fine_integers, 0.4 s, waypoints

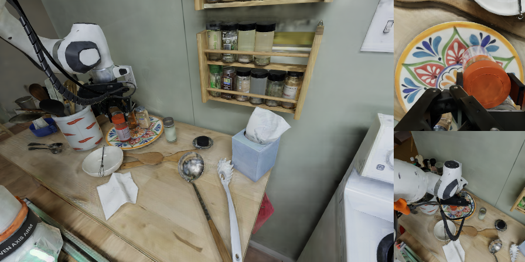R 444 97 124, -2 1 -100, -53 85 2, 56. Camera 32 -528 525, 68 43 -59, 48 -87 -8
44445,9651,12362,8669,-30003,-184,5609

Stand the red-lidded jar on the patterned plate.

45531,9333,11362,8582,-30218,66,1612
